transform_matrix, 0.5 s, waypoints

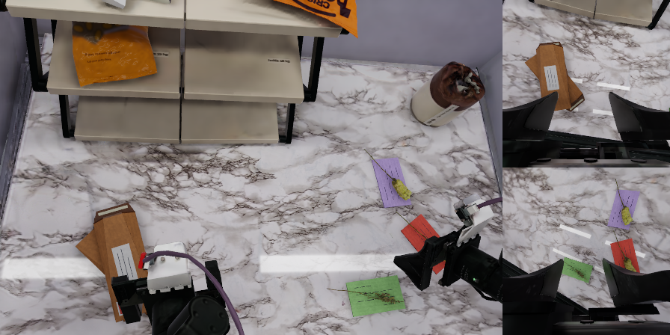R 262 -222 130, 63 41 -67, 38 -90 -20, 82. L 220 231 124, 82 7 -57, 15 -98 10, 104. Camera 144 210 858, 35 -15 -92, -3 -99 15
right matrix: 0.682 0.379 0.625 0.262 0.129 -0.904 0.408 -0.222 0.720 -0.198 -0.665 0.130; gripper: 0.082
left matrix: 0.551 0.149 0.821 0.220 0.164 -0.984 0.069 0.231 0.819 0.096 -0.566 0.124; gripper: 0.104

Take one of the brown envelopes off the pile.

right matrix: 0.601 0.651 0.463 0.269 0.482 -0.758 0.440 -0.297 0.638 -0.042 -0.769 0.098; gripper: 0.062
left matrix: 0.394 0.311 0.865 0.175 0.135 -0.950 0.281 0.298 0.909 0.006 -0.417 0.107
